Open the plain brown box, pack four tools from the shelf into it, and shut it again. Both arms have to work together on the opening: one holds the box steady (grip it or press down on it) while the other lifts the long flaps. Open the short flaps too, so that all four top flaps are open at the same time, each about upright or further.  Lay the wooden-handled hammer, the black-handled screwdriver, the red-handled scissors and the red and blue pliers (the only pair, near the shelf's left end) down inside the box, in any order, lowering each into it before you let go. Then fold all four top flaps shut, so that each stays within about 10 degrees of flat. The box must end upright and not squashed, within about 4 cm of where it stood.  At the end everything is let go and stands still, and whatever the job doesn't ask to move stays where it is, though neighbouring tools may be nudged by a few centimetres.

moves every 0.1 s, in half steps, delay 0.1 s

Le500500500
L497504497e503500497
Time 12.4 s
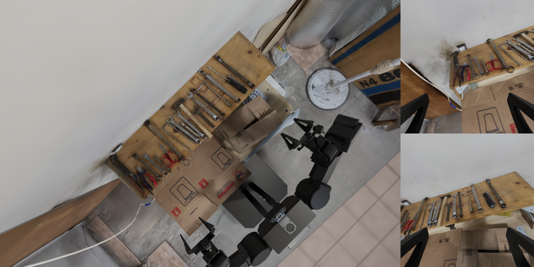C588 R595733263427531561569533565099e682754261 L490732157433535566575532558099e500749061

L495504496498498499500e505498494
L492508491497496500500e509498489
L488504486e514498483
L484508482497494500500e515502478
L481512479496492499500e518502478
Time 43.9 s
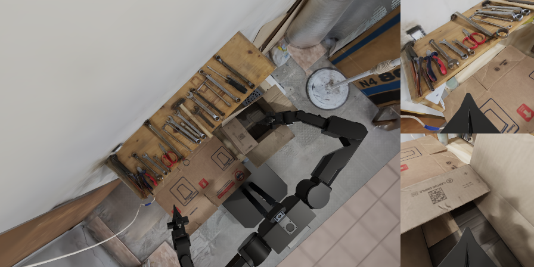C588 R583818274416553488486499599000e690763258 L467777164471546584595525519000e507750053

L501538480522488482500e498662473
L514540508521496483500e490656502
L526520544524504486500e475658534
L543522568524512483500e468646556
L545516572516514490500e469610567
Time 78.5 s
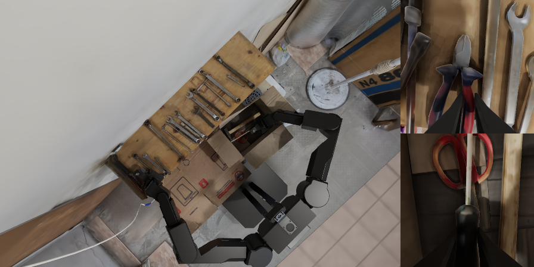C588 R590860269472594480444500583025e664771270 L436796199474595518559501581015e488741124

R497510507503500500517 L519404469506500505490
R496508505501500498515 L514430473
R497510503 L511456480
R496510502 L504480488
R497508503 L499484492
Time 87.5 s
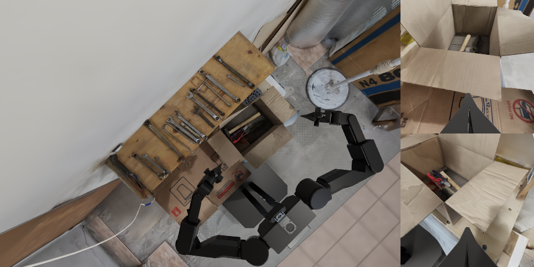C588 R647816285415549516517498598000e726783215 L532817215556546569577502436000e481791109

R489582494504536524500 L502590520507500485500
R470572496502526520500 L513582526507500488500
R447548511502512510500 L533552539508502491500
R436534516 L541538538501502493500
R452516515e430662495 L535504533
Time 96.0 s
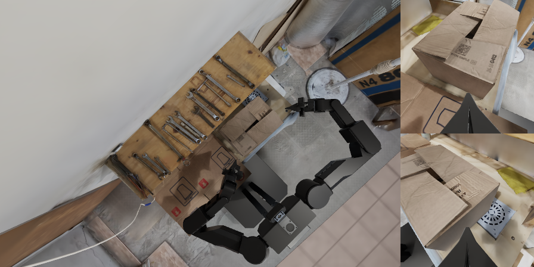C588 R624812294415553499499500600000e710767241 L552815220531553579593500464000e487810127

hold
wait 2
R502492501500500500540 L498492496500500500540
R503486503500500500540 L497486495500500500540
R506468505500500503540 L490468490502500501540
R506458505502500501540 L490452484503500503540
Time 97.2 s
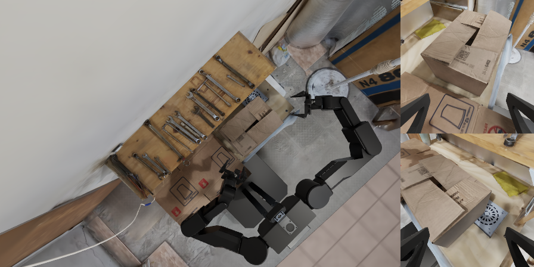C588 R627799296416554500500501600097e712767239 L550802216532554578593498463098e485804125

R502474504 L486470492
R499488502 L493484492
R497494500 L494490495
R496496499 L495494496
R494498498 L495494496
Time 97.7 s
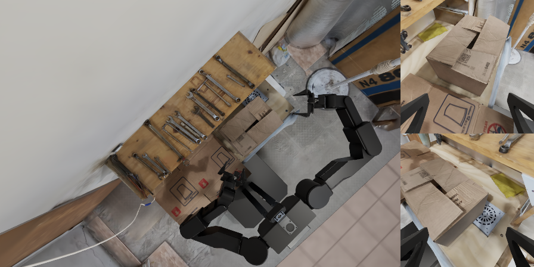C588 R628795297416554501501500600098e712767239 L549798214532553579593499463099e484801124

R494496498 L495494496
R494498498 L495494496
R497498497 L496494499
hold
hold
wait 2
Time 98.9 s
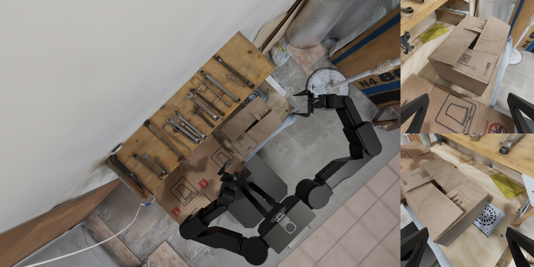C588 R628794297416554501501500600098e712767239 L548797214531553579593500464099e484800124

hold
hold
hold
hold
hold
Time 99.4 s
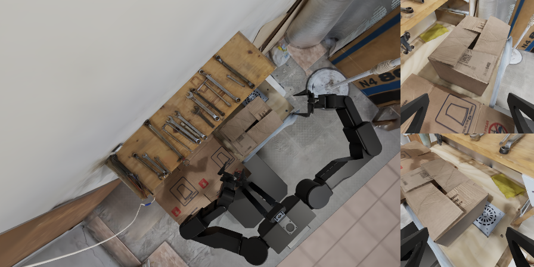C588 R628794297416554501501500600098e712767239 L548797214531553579593500464099e484800124

done
